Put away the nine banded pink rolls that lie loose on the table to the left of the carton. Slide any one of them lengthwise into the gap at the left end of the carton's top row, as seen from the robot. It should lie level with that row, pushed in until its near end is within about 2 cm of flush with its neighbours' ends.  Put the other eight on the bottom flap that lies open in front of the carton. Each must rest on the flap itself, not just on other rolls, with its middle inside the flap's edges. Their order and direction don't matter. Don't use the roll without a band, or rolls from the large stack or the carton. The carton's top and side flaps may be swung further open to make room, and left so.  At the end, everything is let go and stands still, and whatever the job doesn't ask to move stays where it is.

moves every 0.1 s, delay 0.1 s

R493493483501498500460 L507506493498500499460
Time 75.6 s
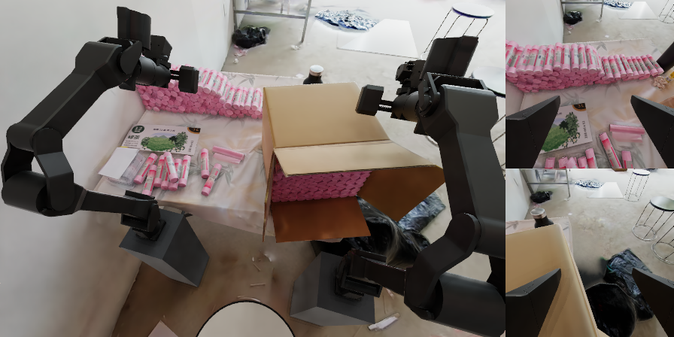C555 R585591364522560577596499473087 L446596398521564574597499475087

R486486467502497500460 L514513485496501498460
R479479451502495500460 L519520477493501497469
R475476444503494500460 L521521473492501497491
R473476440503493500479 L520523471492501497509
R474475440503494500492 L518523470493501497500
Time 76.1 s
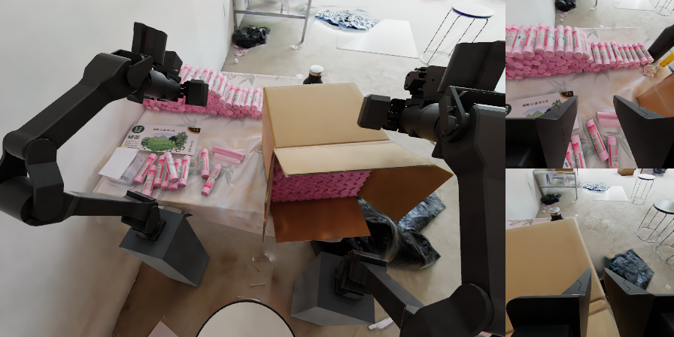C555 R576583344516558580598500480007 L454604388525569568596492473041

R478480441503495499506 L516524469493501498500
R481485442502496499500 L515525468492501499500
R486494444 L512524467492501499500
R490500445 L510524467493501499500
R494511451 L507525467494501500500
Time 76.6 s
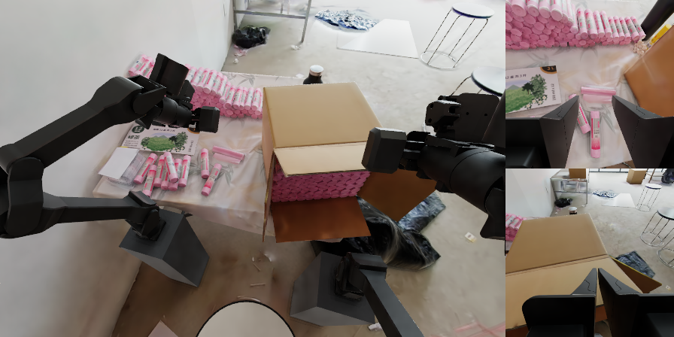C555 R566574315511554583599500487002 L461615372528577558595487472040

R493518457 L505526467494500501500
R498531478 L503526467494500501500
R500540495 L501527467494501501500
R502532517 L498527470495501502500
R503520530 L496527472496501502500
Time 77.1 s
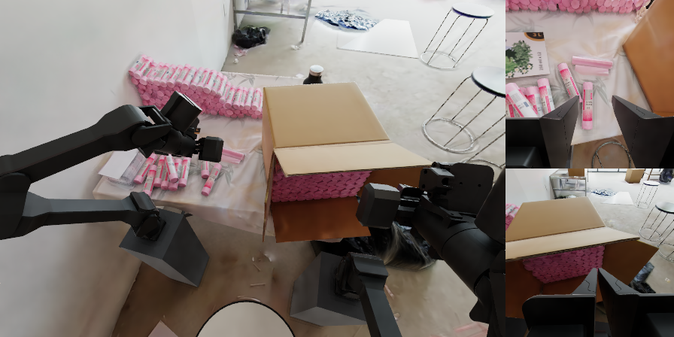C555 R564587302511554584599500487002 L463628355527583549595486473040

R504502539 L495529480497500502500
R505491542 L496530486
R503475537 L498528493
R504465531 L499527496
R504466532 L500515499
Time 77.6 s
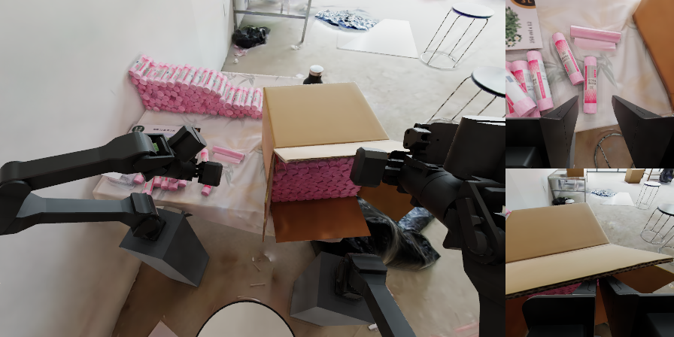C555 R567583322512554584599499487002 L461644347525585546595487473040

R504470536 L500505500
R504478540
R505482541
R504490537
R503495535
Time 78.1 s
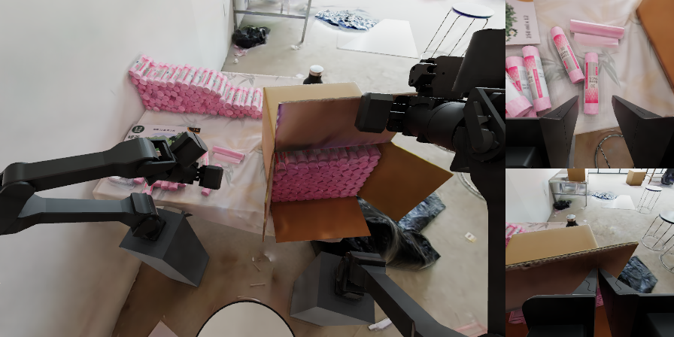C555 R569573340511554583599499487002 L461645347525585546595487473040

R503499521
R501498506
R498504487500498500500
R497510475499496500500
R489518465497491500500
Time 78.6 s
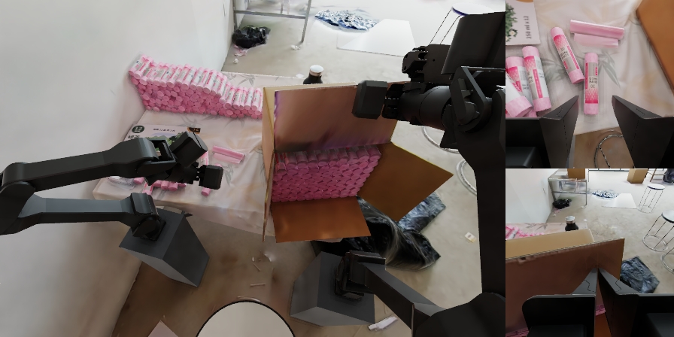C555 R570575344510556583599499488002 L461645347525585546595487473040

R480522462495487500500
R466527468494481500500
R457528476494477500500
R450530479494472499500
R450529478494471498500
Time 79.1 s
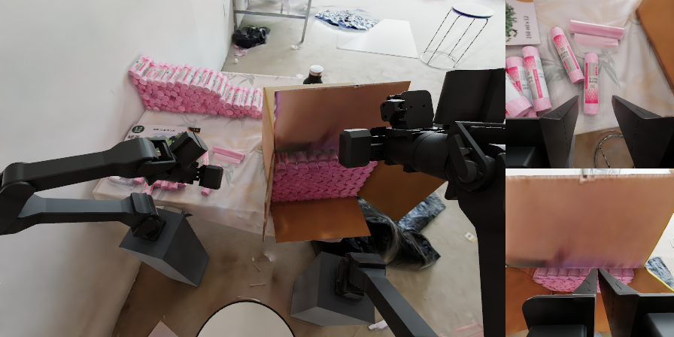C555 R555586329485563577598501519002 L461645347525585546595487473040

R452530474495470498500
R455530470495471498500
R461531468495473497500
R464530466496473496500
R471528477496483496500
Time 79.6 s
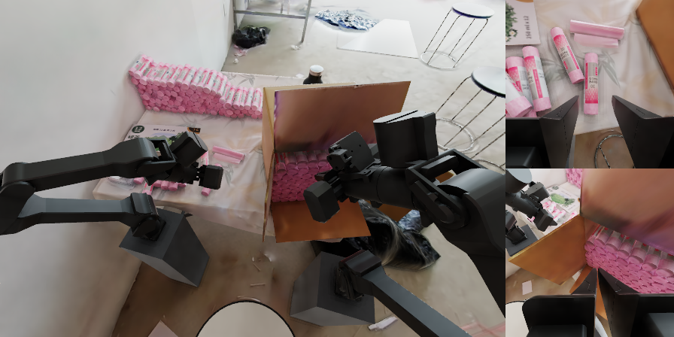C555 R532602314454570554577501564002 L461645347525585546595487473040

R473526487496491497500
R485515496498498498500
R495504499
hold
hold
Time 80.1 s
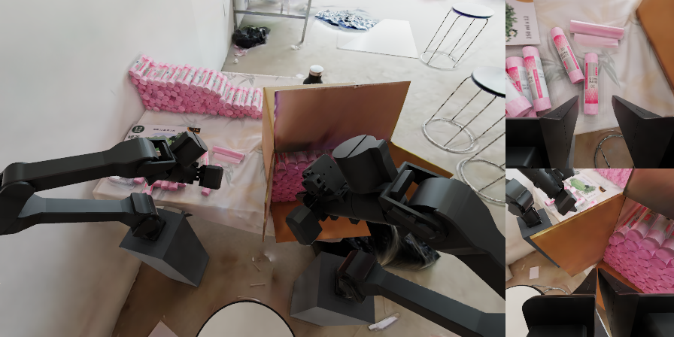C555 R524609309450573546568500573002 L461645347525585546595487473040

hold
R490502497500496500500
R478503495501492500500
R468506494500489500500 L500508500499500499500
R463506493500488501500 L502516500499501498500
R461504498500492500500 L502524500499501497500
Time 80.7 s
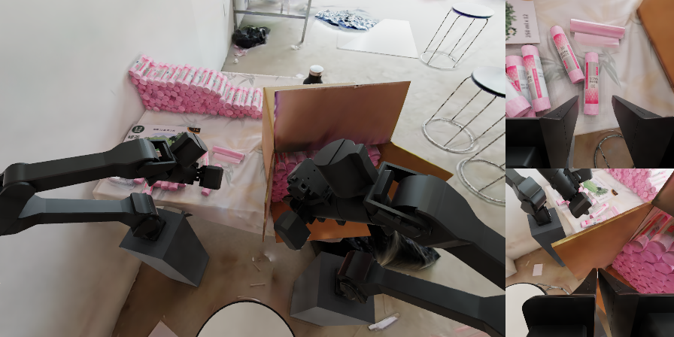C555 R513611307445573539558500582002 L461648347526585546595485473040

R460503503500496500500 L503526501499501496500
R462500511500501500500 L502526501499500496500
R463499515500503500500 L502524500499501497500
R467500519500505500500 L500521499
R472500522500507501500 L500518500
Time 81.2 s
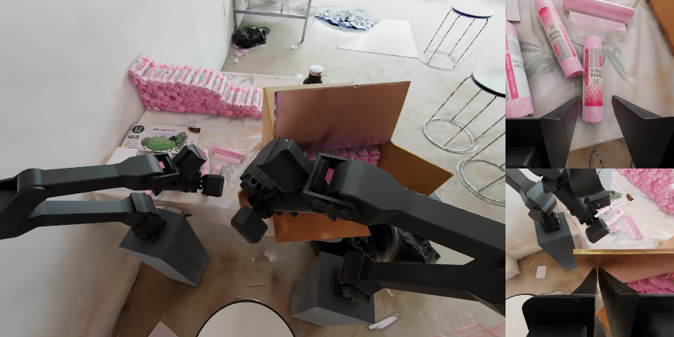C555 R496613312446575539557499582002 L462659348531584544594480472040

R477499522500507501500 L500511500
R481499520500506500500 L500505500
R490499511500504500500 L499503500500500501477
R497500504 L499503500500500501477
R507491495 L500501499500500500489
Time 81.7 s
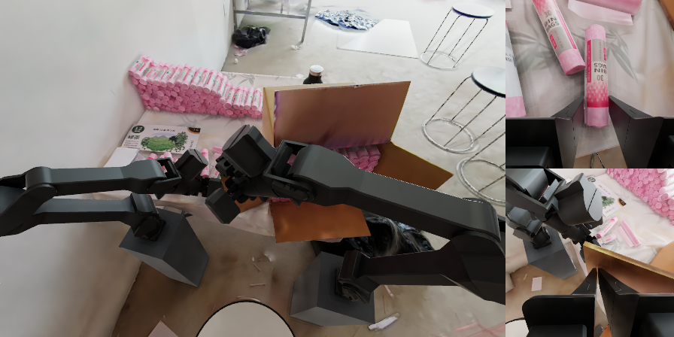C555 R487613320450575544565499576002 L462663348531584544594480472022

R514483488500499500500 L500500499500500500495
R523476480500496500540 L499489500499500500495
R529476476500494500540 L499479500500500500495
R535477473500491500535 L500468500500500500505
R538479471500488500513 L501462500
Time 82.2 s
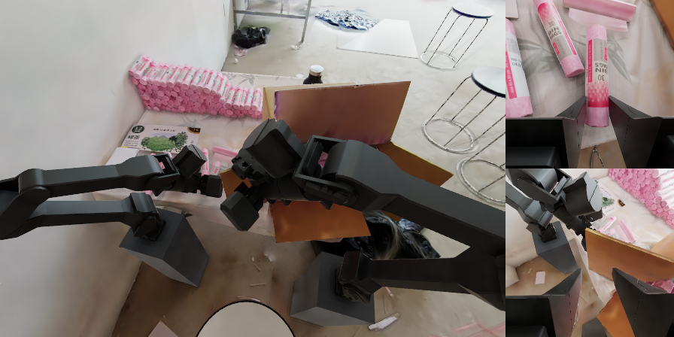C555 R498603311447575540559499580048 L462656347531584544594480471022

R538482470500487500500 L500475501
R538482470500487500500 L499492500
R538482469499487500500
R539482469500487499500
R523489482500492500500
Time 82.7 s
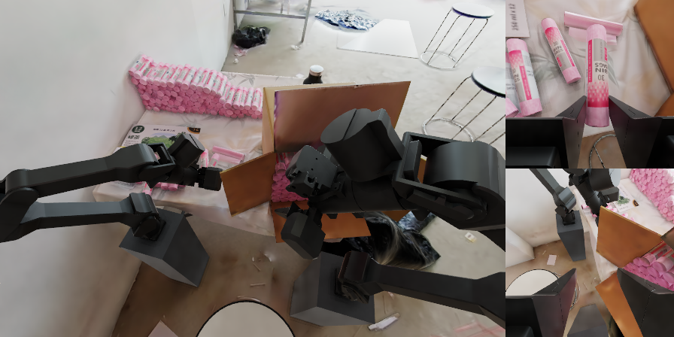C555 R517593296439575526540500592049 L462649348531584544594480472022

R508496494
hold
hold
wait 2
L501482499500505500500
L503463498500510500500
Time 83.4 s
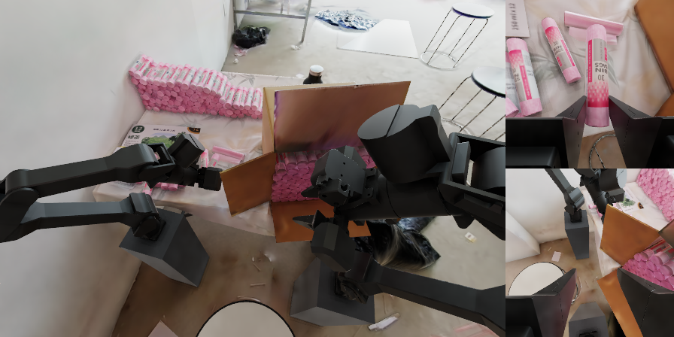C555 R520591294437574525537501593049 L462647348531584544594480471022

L505444492500521500500
L506436487500528499500
L508432482501532497500
L511432478501532496500
L518435473500533495500
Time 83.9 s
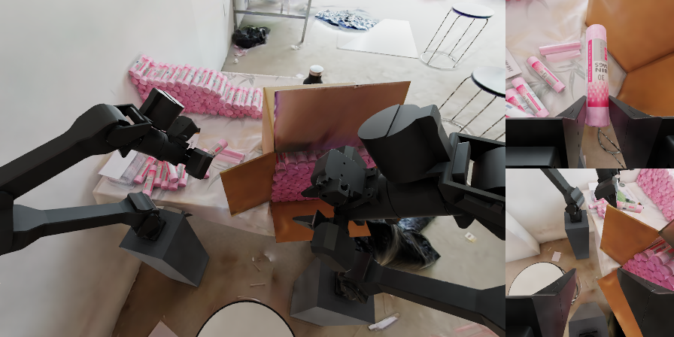C555 R520591294437574525537501593049 L465620342548583527574478437022

L523437470500533495500
L528450465501535496500
L530460461503536497500
L529477458506536498500
L527485456509535499500
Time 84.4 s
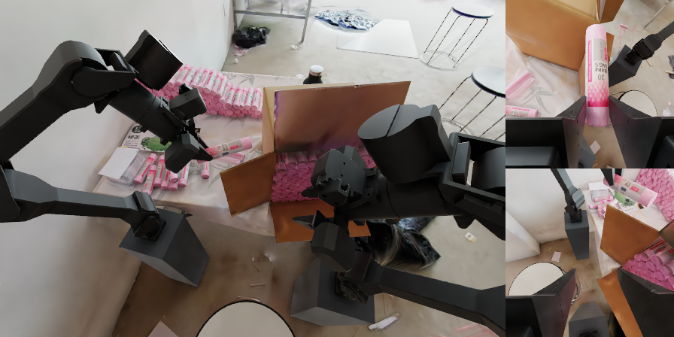C555 R520591294437574525537501593049 L478594326561579495524476406022

L522499461511532501500
L517506467512530501500
L514515477511525503500
L513519482511522503500
L516519487508515503500
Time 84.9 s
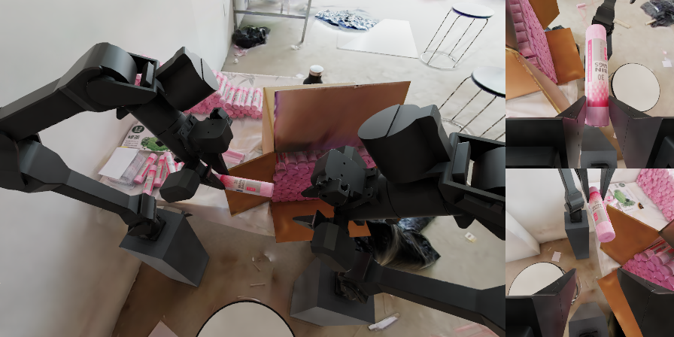C555 R520591294437574525537501593049 L488597309551584479470495405022

L520516489506509503500
L513510494502503502500
L505503498
hold
hold
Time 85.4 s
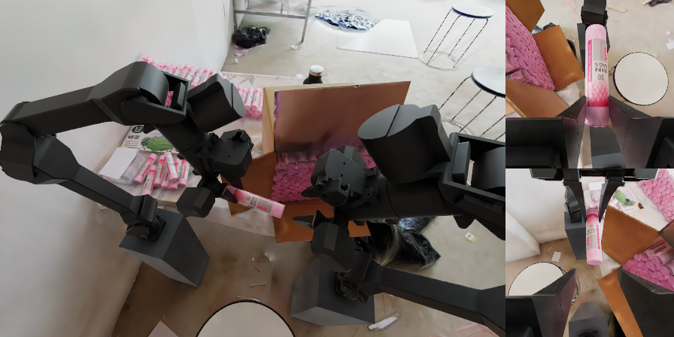C555 R520591294437574525537501593049 L493602306547586480463498407022

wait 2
R493507502
R486513505
R481518508
R479520509
R481520507
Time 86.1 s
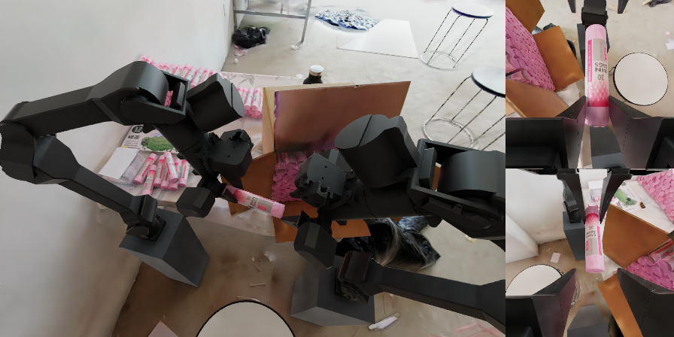C555 R514596296437574525537500593049 L493601306547586479463498407022

R484518506
R491510504
R496504501
R498500500501500500467
R499501501500500500467
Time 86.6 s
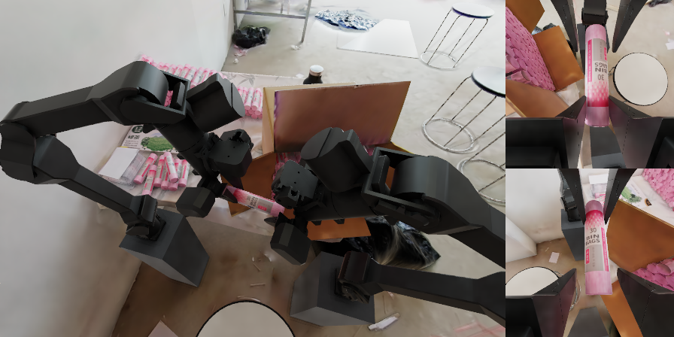C555 R508603298439575524537500593036 L493601306547586479463498407022

R499501501500500500480
R499501501500500500495
R499501501500501500495
R499501500500500500495
R500500500500500500505
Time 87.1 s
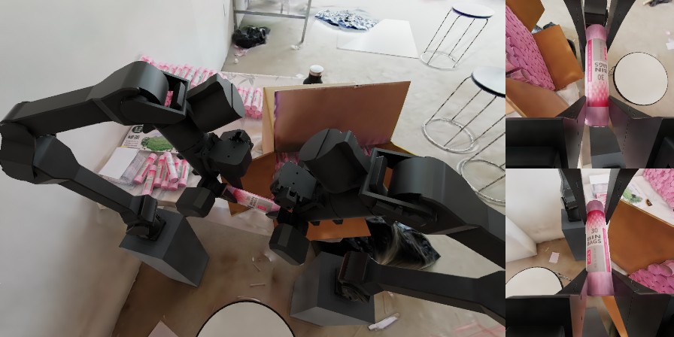C555 R508603298439575524537500593022 L492602306547586480463498407022

hold
hold
L499500500500500500521
L498499500500500500521
L489491505500499498513
L478485510499498498500
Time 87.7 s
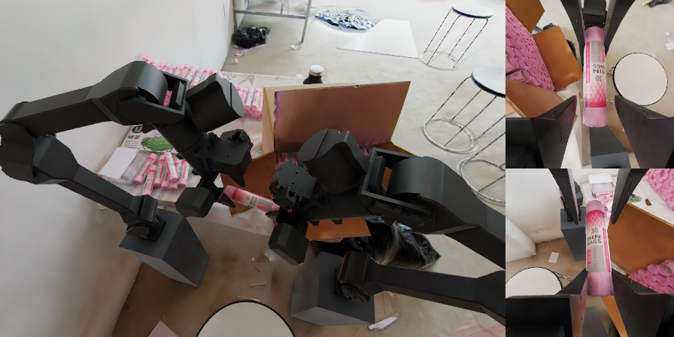C555 R508604299439575524537500593022 L491600306548585479463498407041

R508502502497507502500 L471477517497488496500
R515504504495513503500 L469473520495478496500
R522506505492519505500 L471477522493469496500
R526506506491522506500 L474483523492465497500
R524507507491524507500 L476494525492464499500
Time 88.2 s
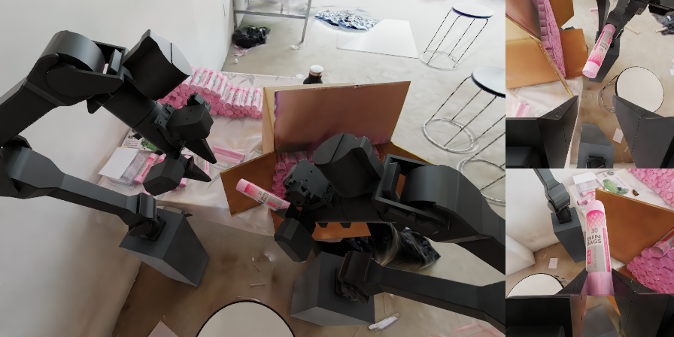C555 R514605300441574531554509584022 L479590315558581490494492400041

R521507507492524508500 L476501527493464500500
R516507508492523508500 L474515530493464503500
R512507508493523509500 L473524532493464506500
R507507508493523510500 L471533533494465509500
R504506509494524510500 L470535532494466510500
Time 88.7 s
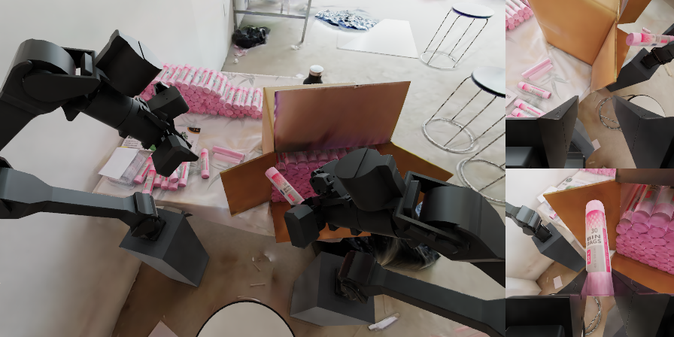C555 R522608304446571545580527553022 L466595329552584517554483417041

R503507509494524510500 L469537532494465510500
R502506509495523510500 L468537530493465509500
R502504506497514506500 L468534530494465508500
R501501501499504502500 L468531530494464507500
L468529530495464506500
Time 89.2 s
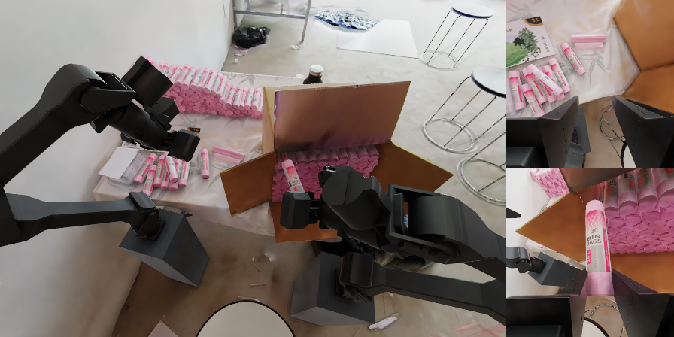C555 R524611307454568558589541522022 L450613346521593532595489470041

L468528530494464506500
L468528529495466505500
L467529529495466505500
L469533524496470504500
L473536520496474504500
